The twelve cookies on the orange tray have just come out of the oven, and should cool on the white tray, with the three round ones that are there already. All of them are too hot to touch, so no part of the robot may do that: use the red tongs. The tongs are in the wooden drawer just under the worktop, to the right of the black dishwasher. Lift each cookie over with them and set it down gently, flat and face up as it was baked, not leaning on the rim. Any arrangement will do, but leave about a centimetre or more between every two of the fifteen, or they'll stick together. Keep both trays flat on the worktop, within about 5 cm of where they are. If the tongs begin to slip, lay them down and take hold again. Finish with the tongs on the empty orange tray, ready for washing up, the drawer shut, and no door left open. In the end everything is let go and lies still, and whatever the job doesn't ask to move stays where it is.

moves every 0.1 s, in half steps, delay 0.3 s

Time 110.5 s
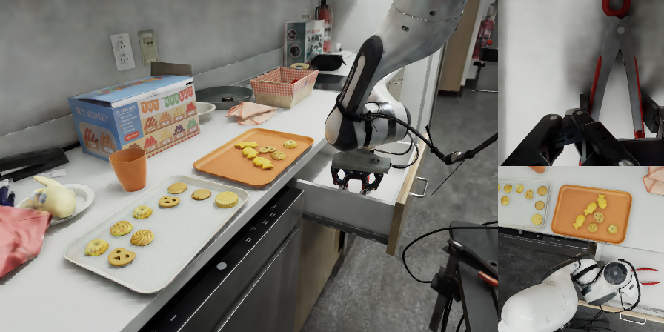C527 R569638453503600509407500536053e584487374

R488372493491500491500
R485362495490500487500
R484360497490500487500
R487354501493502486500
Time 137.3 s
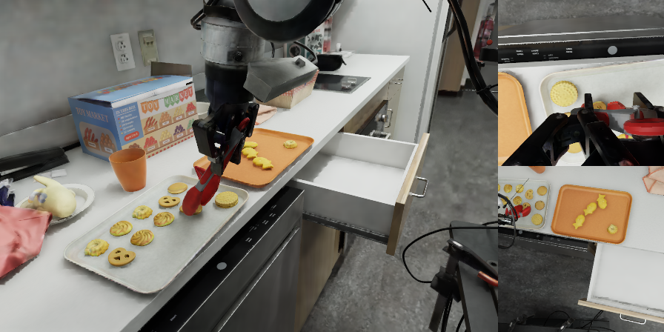C527 R485567373487599506444498417045e596456329

R502448510501506498500
R505428518501514498500
R524438565499526497500
R541454610499534497500
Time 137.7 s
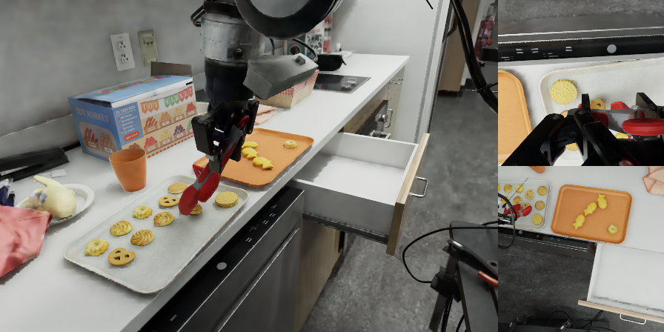C527 R485565373486599507444498417050e597456329

R556478651498540495500
R564496672498542495500
R563506679498542495500
R555512677498542495500
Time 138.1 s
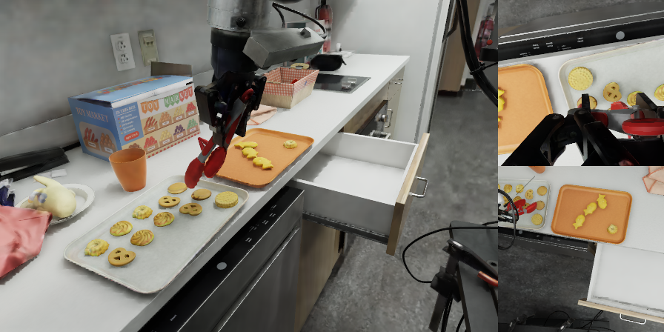C527 R488557382485598509434497425050e601454330

R544518664495542496500
R533522652495540496500
R513530609495532498500
R500538570495524498500
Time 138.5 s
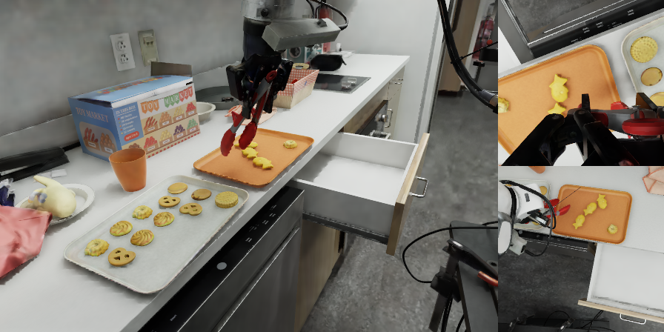C527 R501556410488598513419498441050e601455335

R485532533493514497500
R479522513494508499500
R478512506494504499500
R481506505494502499500
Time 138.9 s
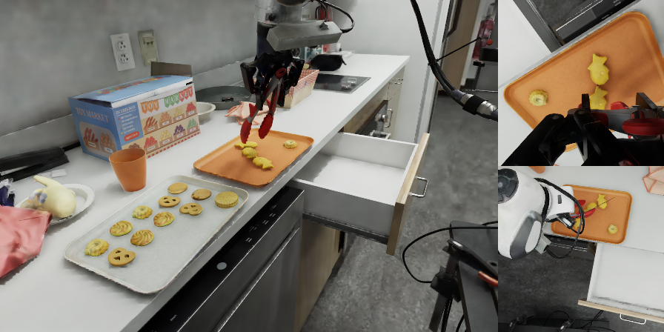C527 R507559426491598515411499455050e597458339

R481506503493502501500
R484506502493502501500
R488508503
R492508503
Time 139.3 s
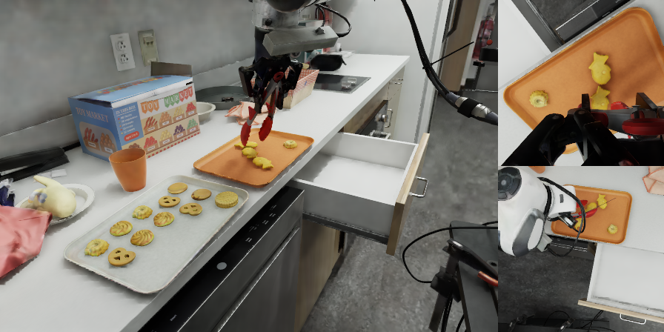C527 R506560427492598515410499456050e595459340

R497504503
hold
hold
hold
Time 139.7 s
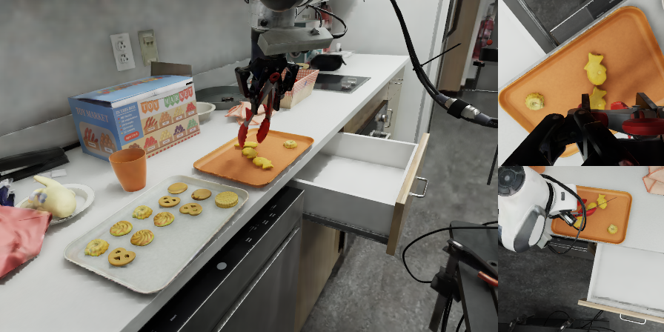C527 R504561428492599513409498458050e593460341

R502498496
R502498496
R502498496
R503498497
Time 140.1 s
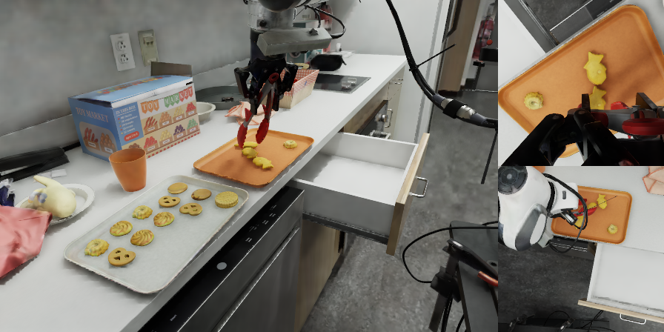C527 R504562428492599513410498457050e592460341

R503498497
R503498497
R503498497
R503498497
R503498497
R503498497
R503500497
R503500497
R503502497
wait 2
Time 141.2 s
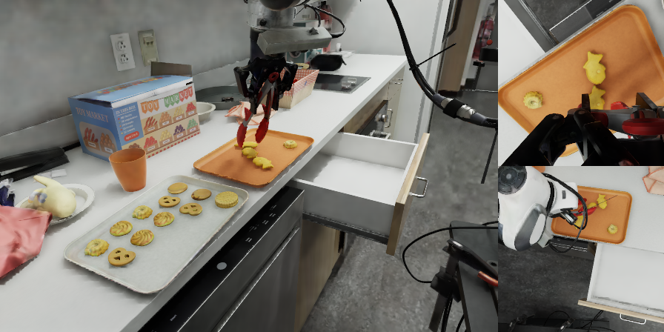C527 R504561428492599513410498457050e592460341

hold
hold
hold
hold
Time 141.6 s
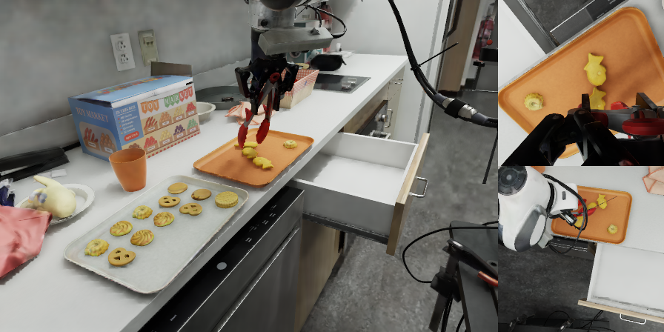C527 R504561428492599512410498457050e593460341

R498508499
R498514499500502500500
R498522499
R495526502
R492528503
R489528506
R488524508
R487518510
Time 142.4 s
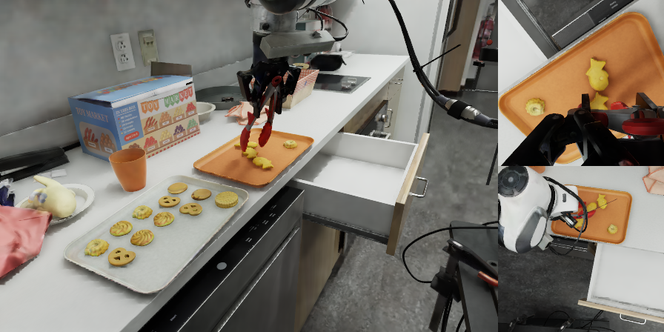C527 R506563427493599511410498457050e593460341

R486514511
R486512511
R486510511
R489510510
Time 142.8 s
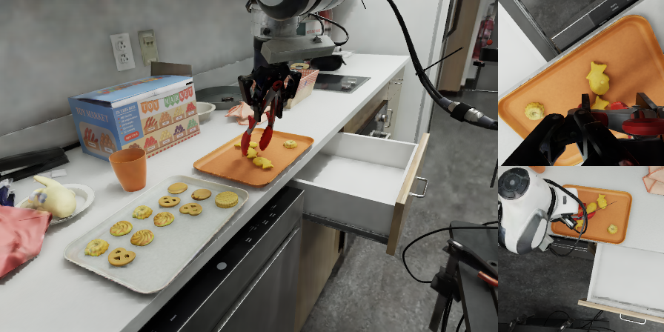C527 R506565426493599511410498457050e592460341

R492508508
R493504506
R496498505
R496496505
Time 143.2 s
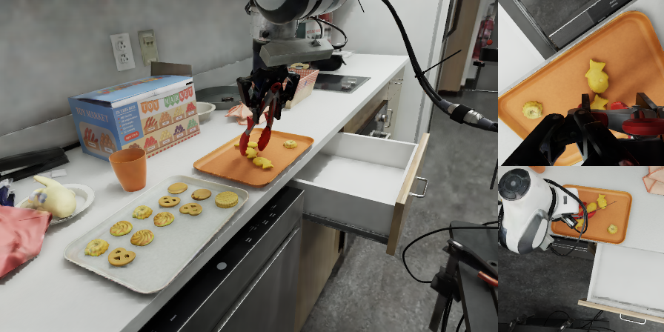C527 R505566427492599512409498458050e592461341

R497494503
R499496502
hold
hold
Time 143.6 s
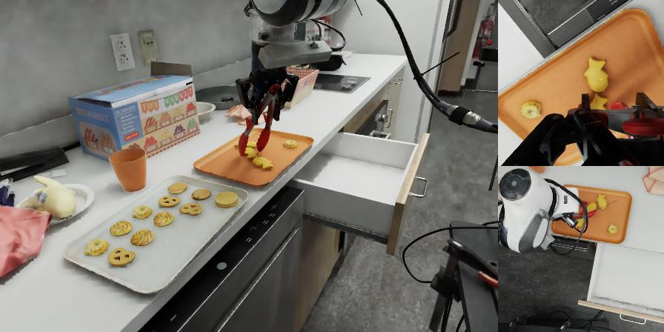C527 R504567427492599513409498458050e591461342

hold
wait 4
R501500498498502499483
R501500498498502499483
R501500498498502499487
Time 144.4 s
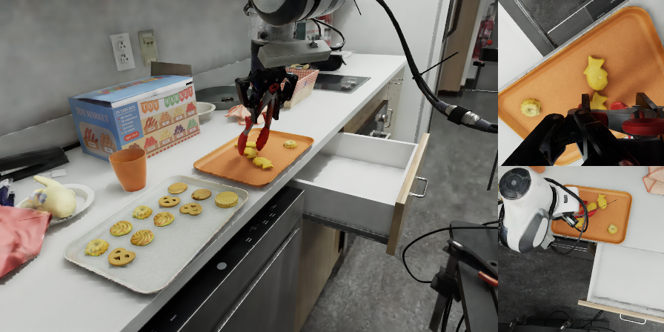C527 R504567428492599513409498458050e591461342

R500500500500500500488
R500486500500500500488
R500472500500500500488
R497448492500498500490
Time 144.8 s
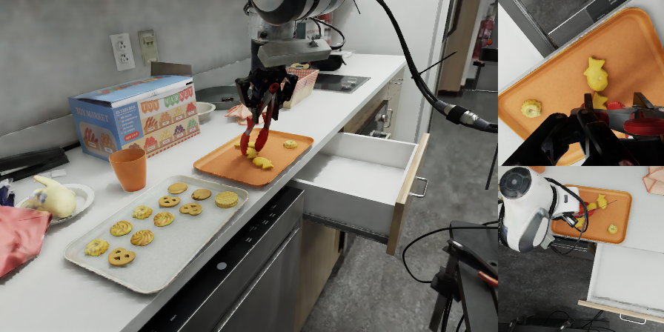C527 R504566427492599512409498458045e591461342

R497428483500494500490
R484432432502486501490
R471444382502480501490
R463464337503476499490
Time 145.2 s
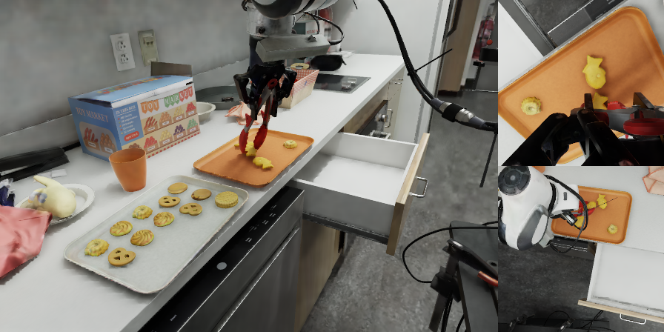C527 R503563428492599511409498458045e591461341

R462482313503474499490
R467492308504476500490
R471496312504476500490
R473494320506476501490
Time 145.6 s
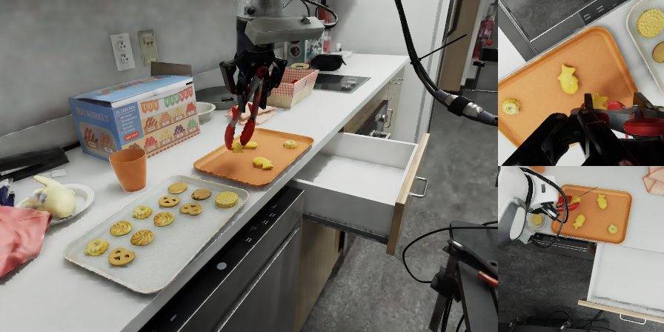C527 R496556413490599510413496450045e595458337

R471494323505476502490
R469494327507476503490
R467494328507476505490
R465494332507476505490
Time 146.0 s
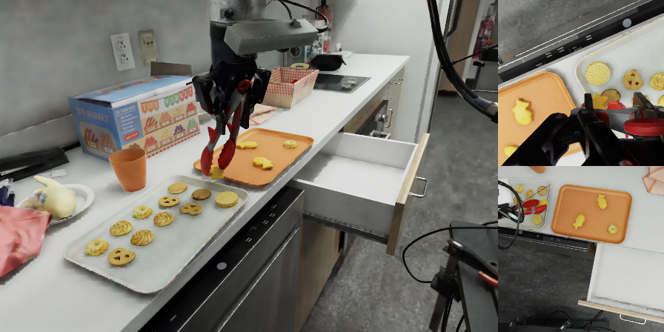C527 R487556383490599507420497440045e598456331

R463494333507476505490
R463500341507476505490
R460506349508476506490
R468526394508480506490
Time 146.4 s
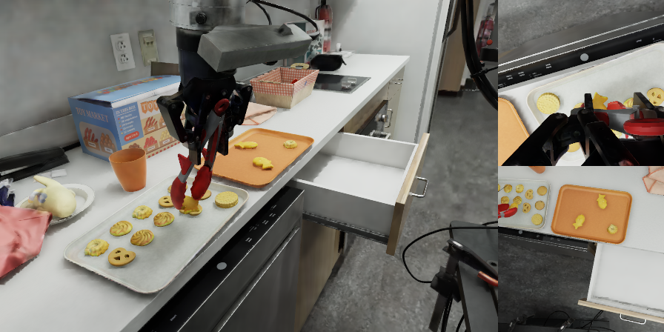C527 R480555355490599506427496431045e598455326

R475546439508484506490
R482552481507490505490
R489552504507494503490
R496544509507494505490
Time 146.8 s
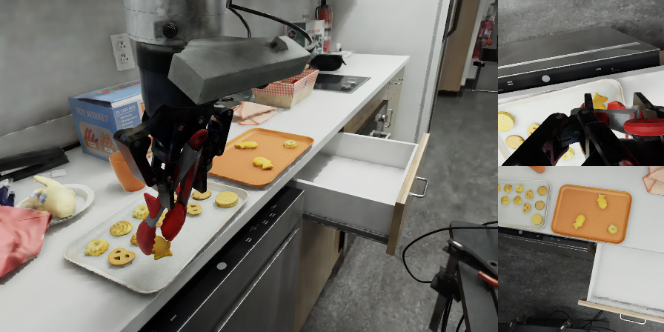C527 R475557332488599505435496424045e597455322

R499534508507494505490
R500520509507494505490
R503510508507494505490
R503504508507494505490
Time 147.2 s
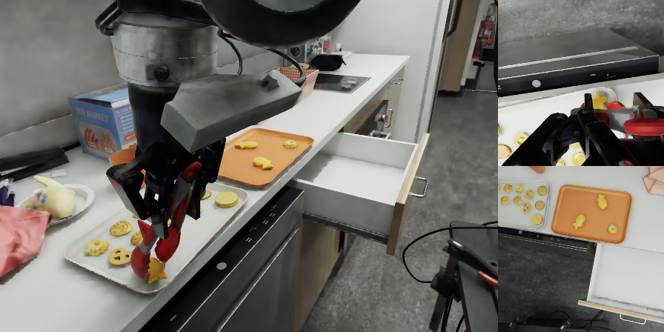C527 R473564330488599505437496423045e593457321

R503502508507494505490
R503502508507494505490
R503502508507494505490
R506502507505496504490
R507500503
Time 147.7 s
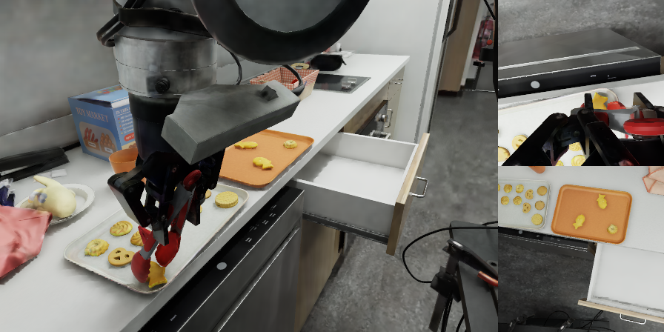C527 R473566330488599505437497422045e592457321

R508498501
R509496500
R505496498
R503496497
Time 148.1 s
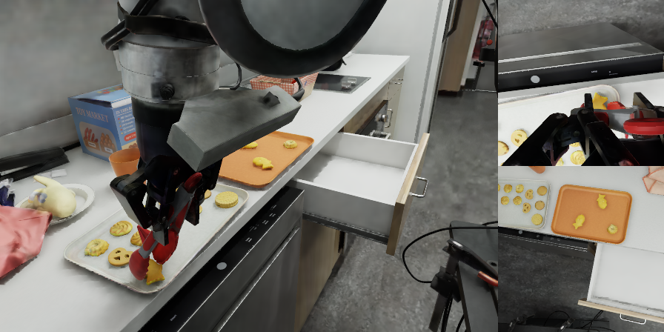C527 R472567331486599507438497421045e592457321

R501496498
hold
hold
hold
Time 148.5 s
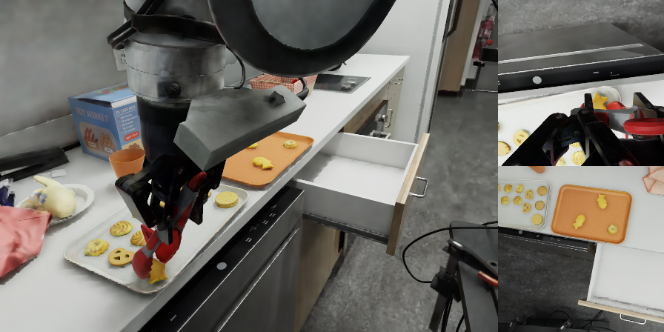C527 R474566331486599507439497421045e593457321

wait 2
R498500499500500500514
R498500499500500500505
R498484499500500500505
R498470499
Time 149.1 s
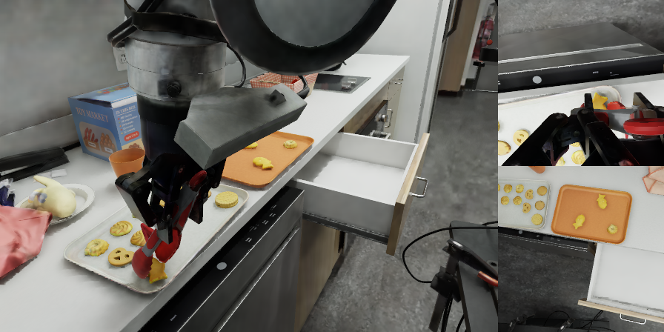C527 R474566331486599507439497421045e594457321

R506444511498504499500
R513424525499506497500
R541436575499510497500
R563456620499512497500
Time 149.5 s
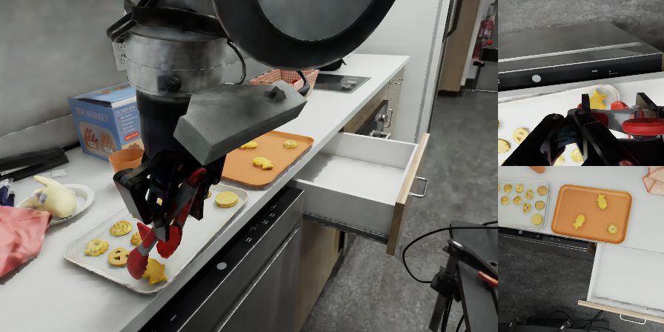C527 R473564331485599507439497421050e595456321

R584482655500514496500
R599502671498512495500
R606508671498512495500
R602508665497512497500
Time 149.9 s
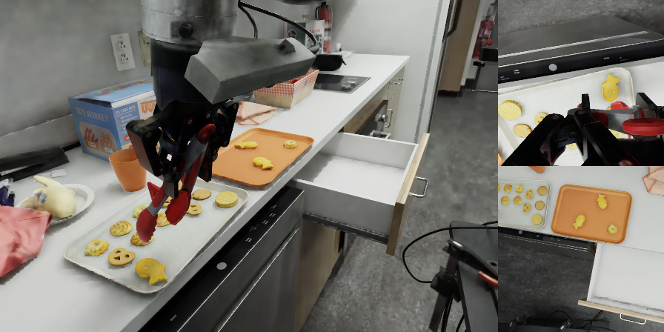C527 R477555342485598509435496424050e600454323

R598506659498512499500
R593506657497512501500
R588506657497512503500
R585506658497512503500
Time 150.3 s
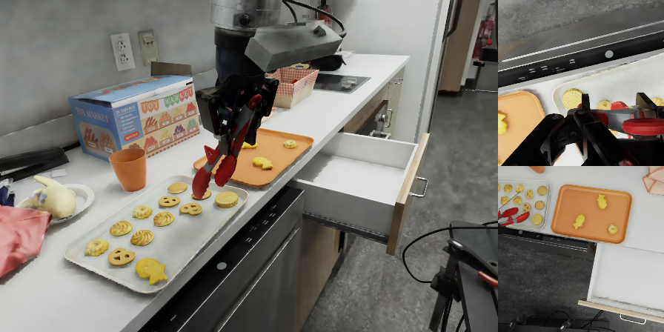C527 R493556371488599510429499430050e607452327

R579508653497510503500
R571510645498510504500
R545522605498508504500
R521534571498506504500
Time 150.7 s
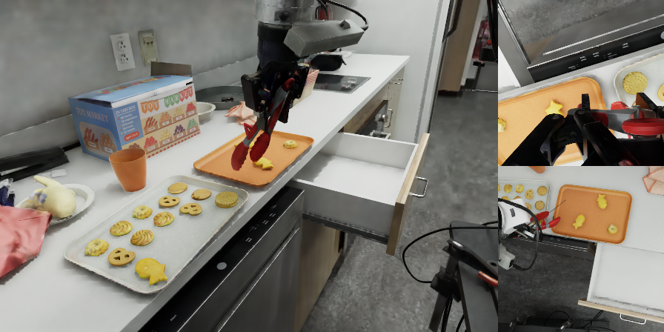C527 R508557397490599511424500435050e611452331

R495532535
R485524515
R482514507
R482506505
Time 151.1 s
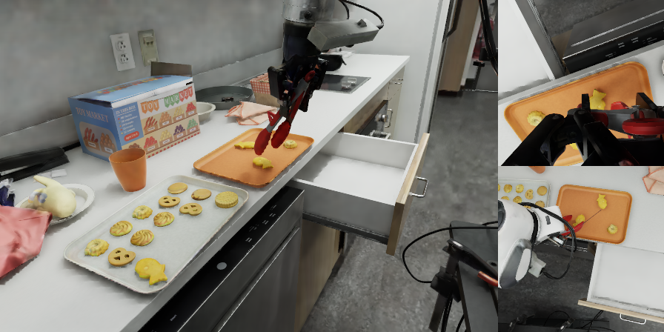C527 R518559413490599512421499439050e611452334

R484502506
R484502506
R486502507
R489504506
